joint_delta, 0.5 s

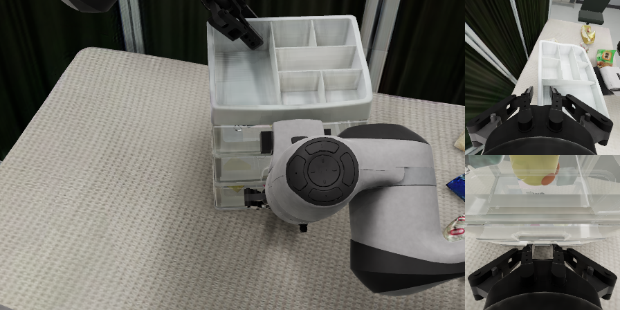R joints 134 -76 -109 -139 -131 117 45, 454 56 26, 52 15 -84, 29 -96 0, 36. L joints -9 10 9 -122 -52 130 64, 592 147 229, 17 -58 -79, -96 -29 1, 38. Camera -130 0 769, 65 16 -74, 23 -97 0

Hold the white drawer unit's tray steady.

R500500500500501500500532 L500501500502500500500462
